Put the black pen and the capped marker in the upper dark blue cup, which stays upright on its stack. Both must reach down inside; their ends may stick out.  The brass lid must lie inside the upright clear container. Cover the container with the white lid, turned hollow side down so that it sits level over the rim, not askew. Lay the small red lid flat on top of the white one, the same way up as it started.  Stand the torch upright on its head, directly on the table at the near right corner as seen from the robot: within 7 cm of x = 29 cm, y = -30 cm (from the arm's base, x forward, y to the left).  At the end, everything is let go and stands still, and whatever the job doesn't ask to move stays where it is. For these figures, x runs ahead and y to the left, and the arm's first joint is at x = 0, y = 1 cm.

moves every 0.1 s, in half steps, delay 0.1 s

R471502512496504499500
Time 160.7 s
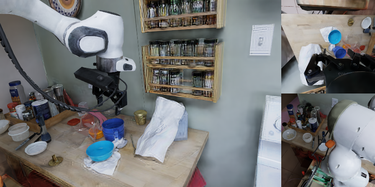C520 R461580414483598514421478557087e385469336

R441502527494508499500
R395504546488516498500
R361502559484520497500
R340500563483524492500
R336500562486524491500
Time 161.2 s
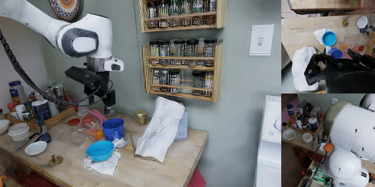C520 R444582424483598507425482564087e383469336

R337500557486526489500
R344502554488528487500
R346502556491528486500
R345504560495528487500
R344504562496530489500
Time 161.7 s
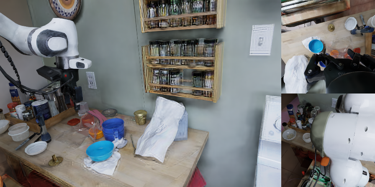C520 R413582437491600500434494575087e377469335

R344504564498530489500
R346506566498530489500
R345506570500530492500
R352510574499528494500
R360516575501526494500
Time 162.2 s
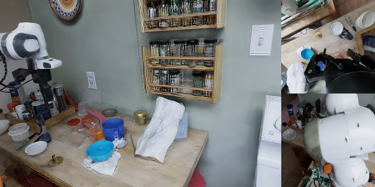C520 R384583447499600500446500584087e373470338

R404534558500520498500
R447552540498512500500
R487544524498508500500
R505530515
R508512512
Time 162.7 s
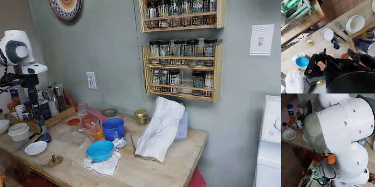C520 R370590454499600500452500588087e374469346

R510500510
R511494508
R509496506
R505498503
hold
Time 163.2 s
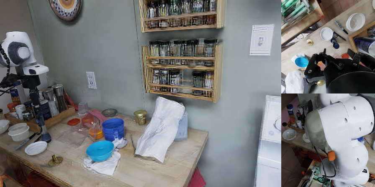C520 R372589455500600500454499589087e375469348

hold
hold
hold
hold
hold
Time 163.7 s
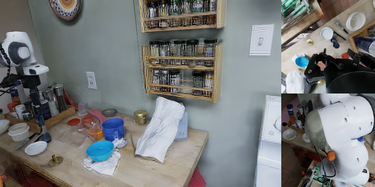C520 R371590455500600500454500589087e375469348

hold
hold
R496510499500500500482
R492518500500500500482
R487530502500500500468
R487538503500500500477
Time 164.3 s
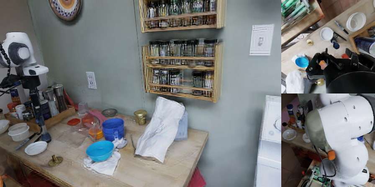C520 R371591455500600499454501589066e375469350

R491552506502500500481
R493564505502500500490
R498560502
R500550498
R503534496
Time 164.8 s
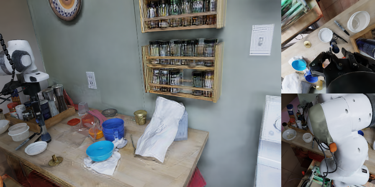C520 R369600456500600499454501589047e377470356

R503520496
R503512496
R503506496
R503506495
R503506495
